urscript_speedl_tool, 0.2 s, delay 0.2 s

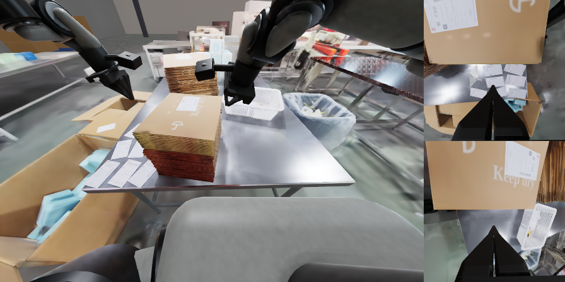R 51 182 336, -21 91 36, 5 -35 93, 0. L -273 184 382, 25 97 6, -15 10 -98, 0. Base. Camera 499, 0 72 69, 100 0 0

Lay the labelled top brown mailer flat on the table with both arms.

speedl(in_tool([0.000, 0.000, 0.000, 0.00, 0.00, 0.00]), a=5) # right
rq_move(255) # right
speedl(in_tool([0.000, 0.000, 0.000, 0.00, 0.00, 0.00]), a=5) # left
rq_move(255) # left
set_base([0.036, -0.009, 0.00])
